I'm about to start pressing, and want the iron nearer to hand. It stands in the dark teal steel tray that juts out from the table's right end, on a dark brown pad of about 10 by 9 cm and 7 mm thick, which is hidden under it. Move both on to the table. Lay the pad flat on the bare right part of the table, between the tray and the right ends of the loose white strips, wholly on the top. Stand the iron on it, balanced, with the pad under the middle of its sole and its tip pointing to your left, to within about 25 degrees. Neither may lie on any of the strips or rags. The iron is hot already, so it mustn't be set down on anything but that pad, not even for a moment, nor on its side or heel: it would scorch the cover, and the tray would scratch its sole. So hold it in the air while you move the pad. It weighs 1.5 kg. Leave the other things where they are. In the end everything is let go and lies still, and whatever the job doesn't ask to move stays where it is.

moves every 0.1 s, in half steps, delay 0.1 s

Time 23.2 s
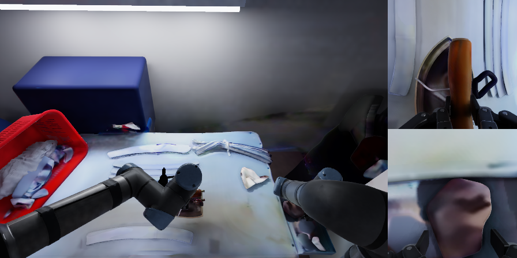C544 R635745358500600500501500600088 L493696351491595530495470595032

R500506500
R500508500
R500508500
R500506500
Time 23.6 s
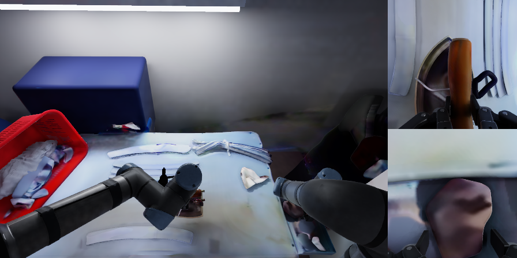C544 R635745358500600500501500600088 L493696351491595530495470595032

R500508498
R500508498
R500506498
R500506500
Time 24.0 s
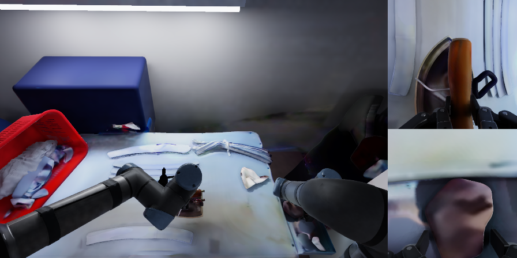C544 R635746358500600500501500600088 L493696351491595530495470595032

R500508500
R500506500
R500508500
R500508500
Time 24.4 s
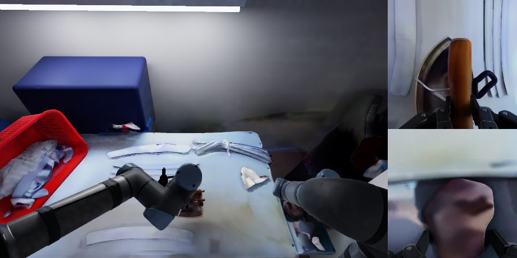C544 R635747358500600500501500600088 L493696351491595530495470595032

R500508500
R500500500
hold
R500498500
R500496500
R500494500
R500494500
